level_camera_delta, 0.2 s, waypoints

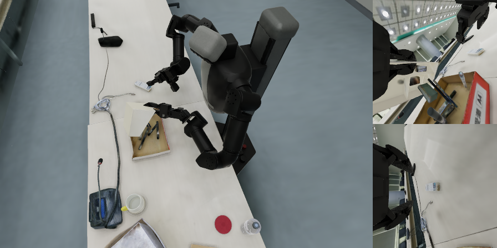R -262 1072 1047, -67 62 42, -53 0 -85, 92. L -248 969 724, -92 15 35, -16 69 -71, 3. Camera 1208, 0 85 53, 100 0 0

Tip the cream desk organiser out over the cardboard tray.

R500500500500500500501 L519522491484504516497
